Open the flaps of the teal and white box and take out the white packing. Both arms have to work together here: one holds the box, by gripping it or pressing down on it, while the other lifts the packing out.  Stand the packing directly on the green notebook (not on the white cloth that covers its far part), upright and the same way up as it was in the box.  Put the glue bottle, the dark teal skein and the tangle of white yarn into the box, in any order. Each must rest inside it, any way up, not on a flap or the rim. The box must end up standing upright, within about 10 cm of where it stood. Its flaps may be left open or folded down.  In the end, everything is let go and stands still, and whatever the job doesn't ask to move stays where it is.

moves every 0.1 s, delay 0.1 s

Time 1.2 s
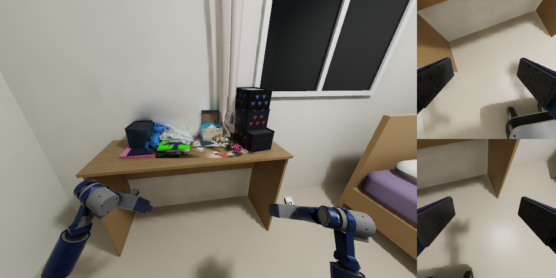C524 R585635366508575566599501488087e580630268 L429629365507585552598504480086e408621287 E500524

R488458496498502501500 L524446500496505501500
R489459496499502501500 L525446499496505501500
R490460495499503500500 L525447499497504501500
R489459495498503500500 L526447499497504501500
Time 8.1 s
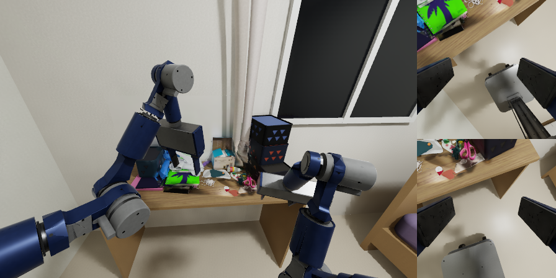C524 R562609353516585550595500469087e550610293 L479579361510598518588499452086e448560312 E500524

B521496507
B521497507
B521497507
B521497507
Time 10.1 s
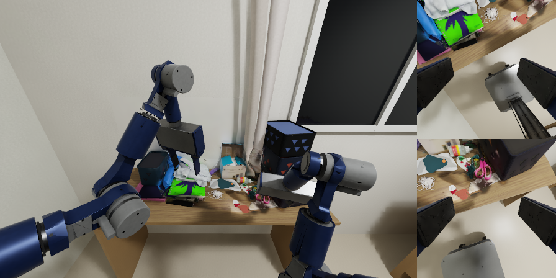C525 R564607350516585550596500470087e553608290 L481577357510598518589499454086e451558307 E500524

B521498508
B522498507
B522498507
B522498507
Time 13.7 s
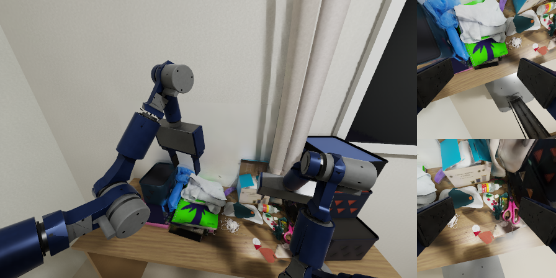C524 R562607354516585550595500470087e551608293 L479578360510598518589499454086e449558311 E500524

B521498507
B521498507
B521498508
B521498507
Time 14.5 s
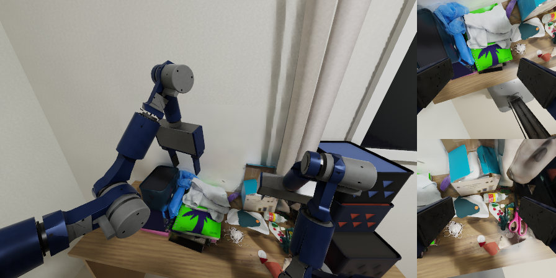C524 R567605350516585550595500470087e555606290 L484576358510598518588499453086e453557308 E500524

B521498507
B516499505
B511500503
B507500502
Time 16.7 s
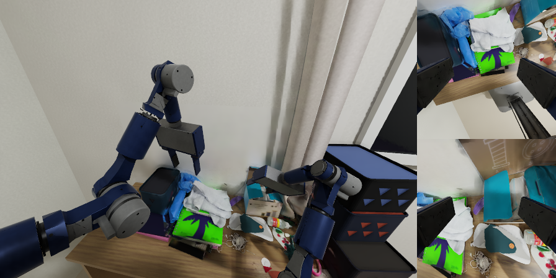C525 R556618374477576561591538486087e551613286 L481580356510598518588499453086e450560306 E500524

hold
R499505501500500501500
R498511502500499502500
R498512502
R497512501500499502500
R496512501
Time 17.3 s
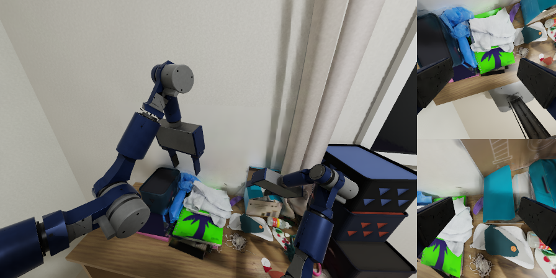C525 R555622374475575561591540487087e551615284 L481580356510598518588499453086e450560306 E500524

R497509500500500502500
R498504500
R497502500
R496497500
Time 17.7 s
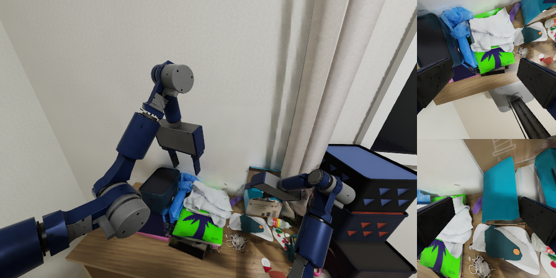C525 R554625375473574561590542488087e550616282 L481580356510598518588499453086e450560306 E500524

R496493500
R496489501
R495487501
R492485502
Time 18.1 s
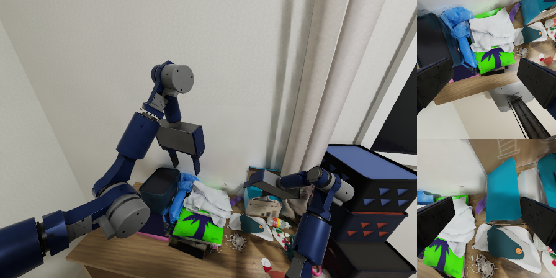C525 R552622375473574561590542488087e549615283 L481580356510598518588499453086e450560306 E500524

R489485503
R486486504
R485488504
R486492505
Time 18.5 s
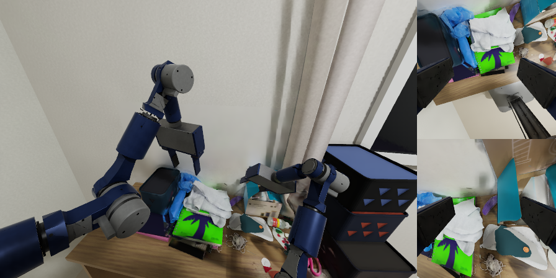C525 R547617376473575561590542488087e547611285 L481580356510598518588499453086e450560306 E500524

R487495505
R487496505
R490497504
R491499504
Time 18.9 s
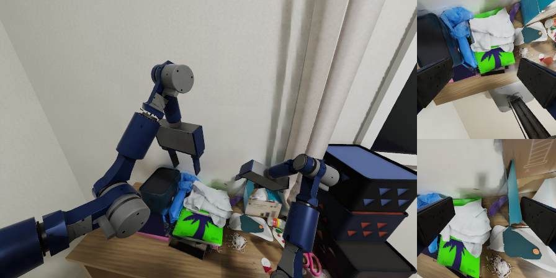C525 R542615378473575561590542488087e545609285 L481580356510598518588499453086e450560306 E500524

R489500505
R487500506
R487502506
R488504505
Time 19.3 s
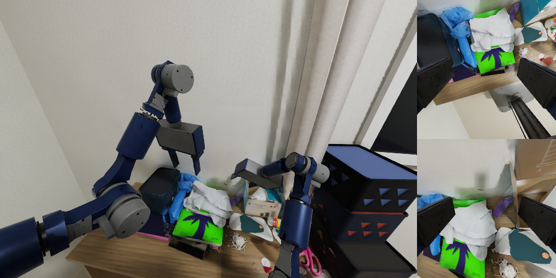C525 R537615380473575561590542488087e543608284 L481580356510598518588499453086e450560306 E500524

R488505505
R493503503
R494505503
R492508504
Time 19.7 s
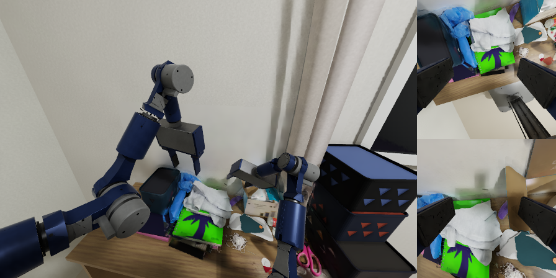C525 R533617382473574561590542488087e542607283 L481580356510598518588499453086e450560306 E500524

R493507503
R495507503
R496508503
R505499502
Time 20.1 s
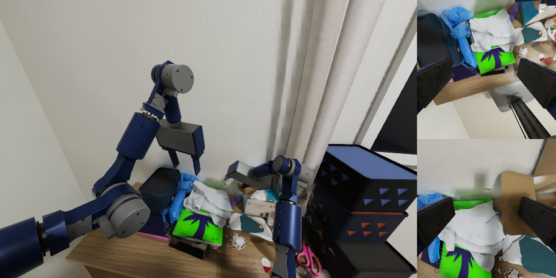C525 R531620384473574561590542488087e542608283 L481580356510598518588499453086e450560306 E500524

R514488502
R517490503
R515497503
R514501503
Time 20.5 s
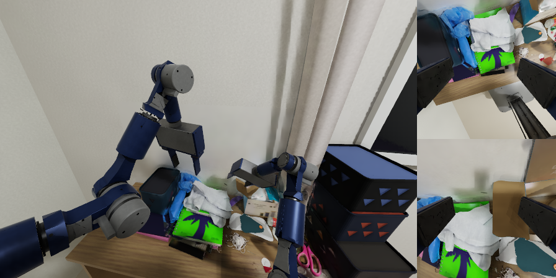C525 R535618385473574561590542488087e544607285 L481580356510598518588499453086e450560306 E500524

R509500502
R508503501
R510507502
R511508502
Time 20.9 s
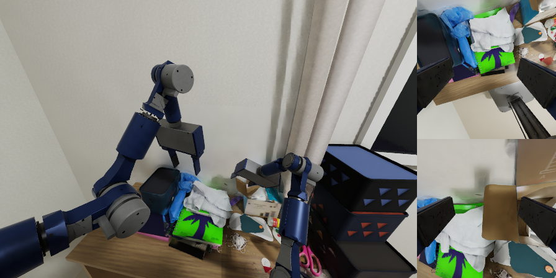C525 R539619385473574561590542488087e546608286 L481580356510598518588499453086e450560306 E500524

R507511501
R502513500
R501514499
R501508500
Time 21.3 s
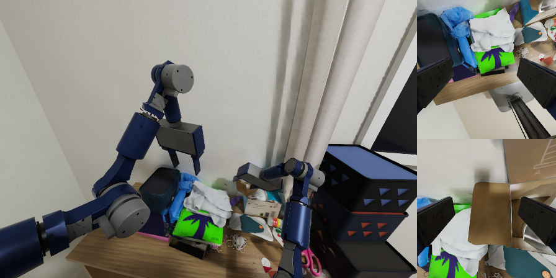C525 R542624386473574561590542488087e547611285 L481580356510598518588499453086e450560306 E500524

R500508500
R499511500
R500510500
R497506500
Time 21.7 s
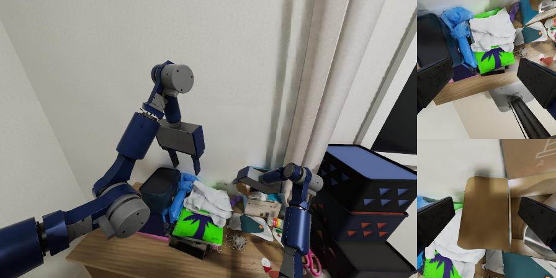C525 R542628386473574561590542488087e548613283 L481580356510598518588499453086e450560306 E500524

R494505501
R492503501
R491500501
R490499502
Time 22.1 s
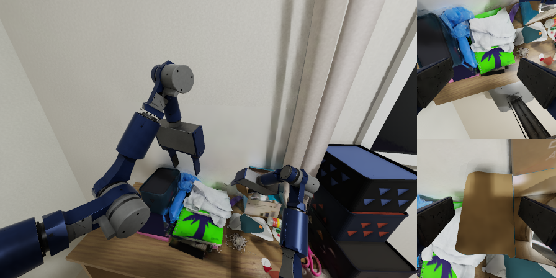C525 R540630386473574561590542488087e547613282 L481580356510598518588499453086e450560306 E500524

R489500502
R489500501
R490499501
R498491499
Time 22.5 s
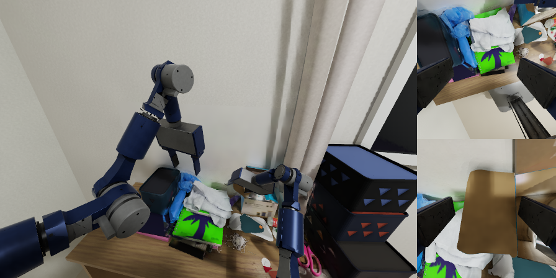C525 R535630387473574561590542488087e545612282 L481580356510598518588499453086e450560306 E500524

R505483496
R511474492498500494473
R516470489497500487473
R524470487497500483478
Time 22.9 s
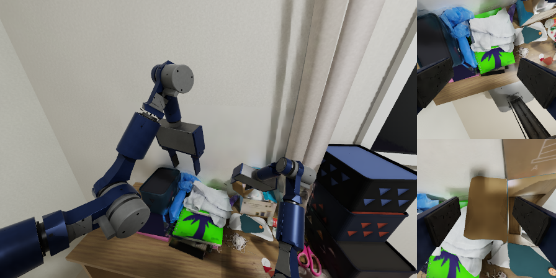C525 R538623384478578559592536487067e545609285 L481580356510598518588499453086e450560306 E500524

R530475485496500482485
R532476485496500482493
R533476486496500482500
R519486493497500490500
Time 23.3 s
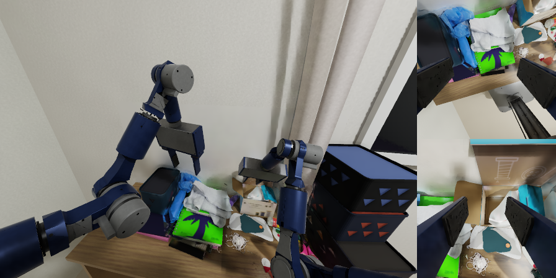C525 R550612378499584554599510486049e547603291 L481580356510598518588499453086e450560306 E500524

R505495499
hold
hold
hold
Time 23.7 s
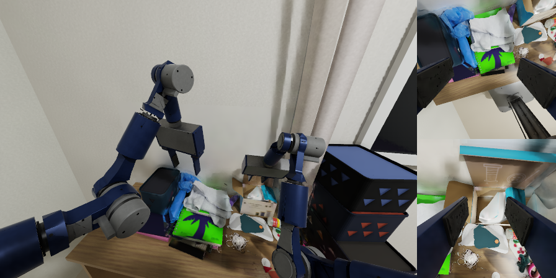C525 R553609377504585553599504486049e549601294 L481580356510598518588499453086e450560306 E500524

R501504499498500496500e501501500
R504516496494500488500e502502499
R511525493491501478500e504503499
R519526490490502470500e506504499
R524520490491503467500e506504500
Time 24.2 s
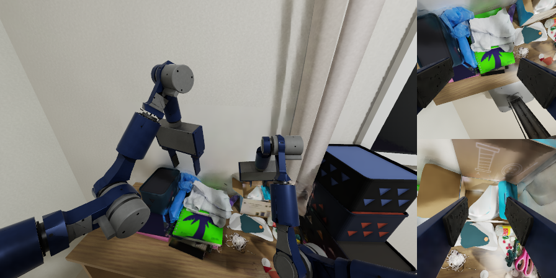C525 R557617374525586545597479486049e550602294 L481580356510598518588499453086e450560306 E500524

R524510493494503470500e505502501
R517503496497501480500e504501501
R507500499499500492500e502500500
hold
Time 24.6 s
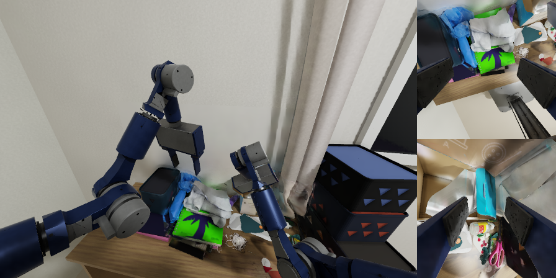C525 R565621372555575537583446486049e552603294 L481580356510598518588499453086e450560306 E500524

hold
hold
hold
R503504500500501501500 L499503501505501497488
R505509500500502501500 L498507502511503493488
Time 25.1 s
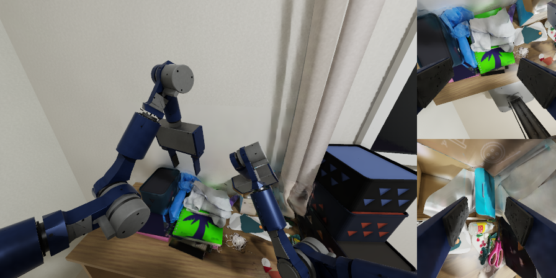C525 R565621372555575537583446486049e552604294 L481580356511597519588499453083e450562306 E500524

R505511500500502501500 L497510502512503492484
R505510500500502501500 L497511502512503492487
R506511499 L497510502512503492484
R506512499 L497510502512503492487
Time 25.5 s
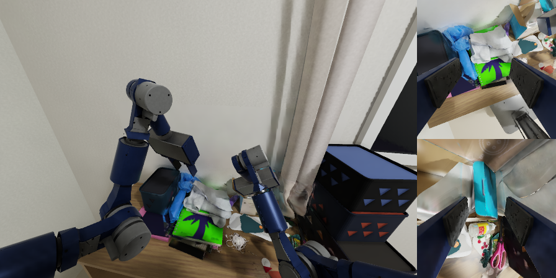C525 R567626372555576535583447484049e553606293 L480583357524590536585498448061e448578305 E500524

R506510499 L497510503512503492484
R506508499499500498500 L497510503512503492487
R506505499499500495500 L497509502512503492483
R505502498498500492500 L498508501512503492487
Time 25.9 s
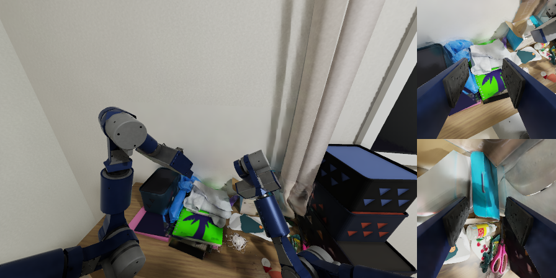C525 R570629371557575535582445484048e555608292 L479587358536578550583498444039e444594302 E500524

R504501499498500489500 L499508501512502492484
R503500499498500487500 L499508502511502492487
R503499499497500486500 L500508502512503492484
R503498499497500486500 L500507501512503492488
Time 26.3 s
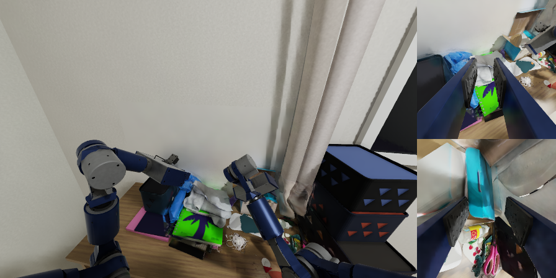C525 R571629371569565533571432485048e554608292 L479589359547563562580499440016e438609296 E500524

R502496500498500492500 L501508501510503493487
R501494500 L502507501509502493490
R501492500500500500495 L502507501506501496500
R501491500500500501495 L503508500
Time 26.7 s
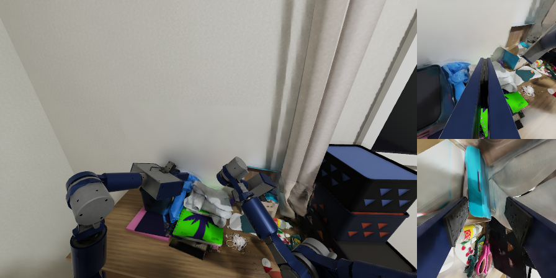C525 R572628371575559531565425487047e554606293 L480592359555548568578499437000e431622287 E500524

R501492500500500503491 L504506500501501499500
R502492500501500505493 L504506501
R504493500502499507490 L505506501
R505493500503498509491 L506506500501500499500
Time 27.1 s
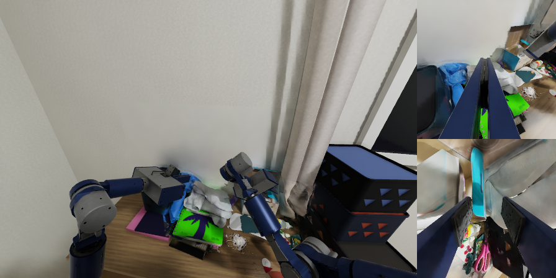C525 R573624371571562532569429486036e555606293 L481594360557546569577500437000e430626283 E500524

R506494499504499509488 L507506500
R507494499504499508491 L507506501501500499500
R508495500504498506490 L508505501
R508496500504497504492 L509506500501501499500
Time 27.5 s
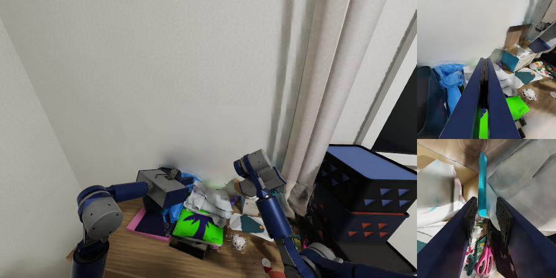C525 R575622371562568538577438484022e558609293 L484597360557544569577499437000e430628280 E500524

R509497499504497503493 L509505500
R510499498504498503495 L509505500
R503495496 L508504500501500499500
R495491494 L507503500
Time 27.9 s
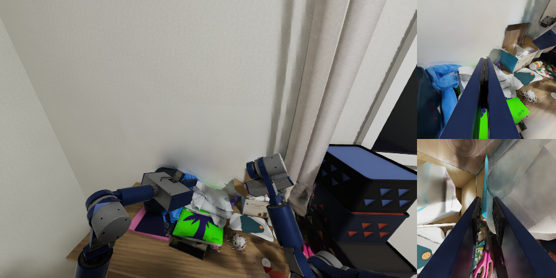C525 R579621370558569543580443484014e561613291 L488599360558542569577500436000e430630277 E500524

R494491495 L505503500
R492492496 L504502500
R490492496 L504502500501500500500
R489492497 L505502500
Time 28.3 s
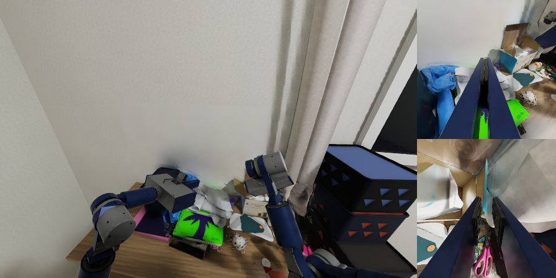C525 R576617368558569544581443484014e559612291 L490600360559542570577500436000e430631275 E500524

R489492497 L504502500
R491499501502505505500 L506503500501501499500
R493505506505511511500 L508504501
R493507508505512513500 L508505500501500499500
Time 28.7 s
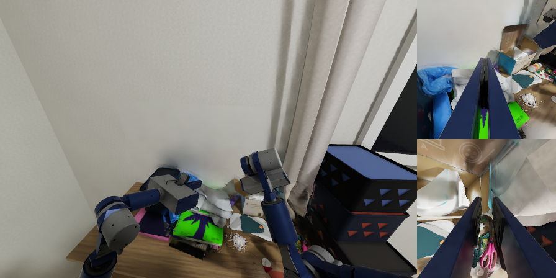C525 R572616368556571542582448478014e556609292 L493601360559540570576500435000e430632273 E500524

R493507508505512512500 L508504500
R496504505503507507500 L505502500
R497503504502506506500 L504502500501500499500
R496505505503509509500 L505502500
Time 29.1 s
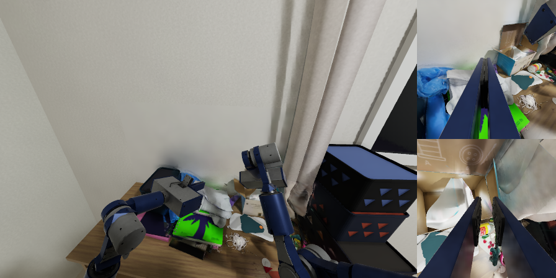C525 R570619370552577539585462463014e552606292 L495603360560539570576500435000e431633271 E500524

R495504505503508508500 L505503500
R496503505503507507540 L505502500
R496504505503507507540 L505502500501501499500
R497504504503506507540 L505502500
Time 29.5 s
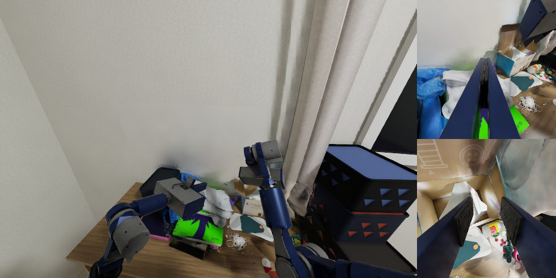C525 R569621372547580536583474451044e550603293 L498604360560537571576500435000e431634270 E500524

R497503503503505506533 L504503500e506500494
R497503503502505505517 L503502500e507500495
R497503503502505505500 L503501500
R498502503502504504500 L503501501
